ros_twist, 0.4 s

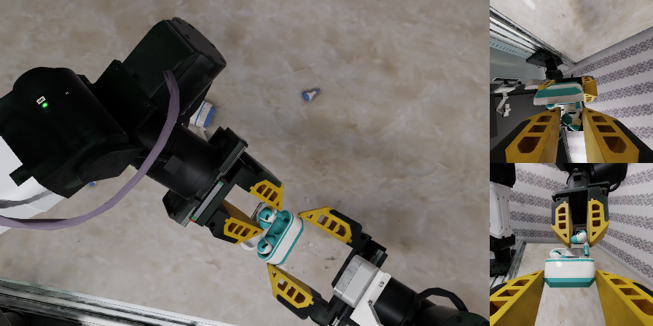R 195 -69 248, 36 93 4, 91 -36 19, 59. L 217 -33 283, -24 -78 -57, 85 -45 26, 22. Camera 154 -24 769, 23 4 -97, 19 -98 0

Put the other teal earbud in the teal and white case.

right_twist: {linear: {x: 0.000, y: 0.000, z: 0.000}, angular: {x: 0.00, y: 0.00, z: 0.00}}
right_gripper: {position: 0.019}
left_twist: {linear: {x: 0.000, y: -0.007, z: -0.010}, angular: {x: 0.00, y: 0.00, z: 0.00}}
left_gripper: {position: 0.019}
